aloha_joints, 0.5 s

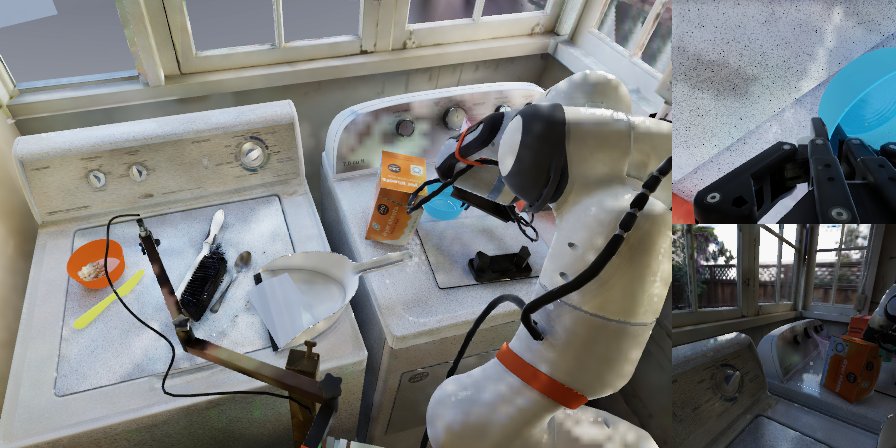R joints -6 28 7 -117 12 163 4, 669 16 45, 30 13 -95, 25 95 20, 4. Camera -222 207 869, 67 11 -73, 17 -98 2
[-0.112, 0.483, 0.125, -2.050, 0.211, 2.839, 0.073, 0.04]

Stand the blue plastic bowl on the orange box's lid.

[-0.150, 0.321, 0.069, -1.922, 0.200, 2.536, 0.088, 0.01]
